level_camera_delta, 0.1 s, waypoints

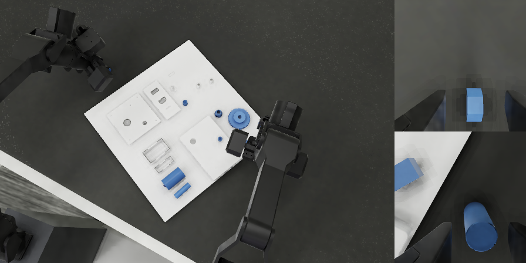R 163 840 191, 7 98 16, 93 0 -36, 29. L -274 845 459, 38 87 31, 63 0 -78, 30. Camera 897, -1 96 29, 100 1 0

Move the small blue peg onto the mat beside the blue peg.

R500478500500500500501 L500499500500500501499
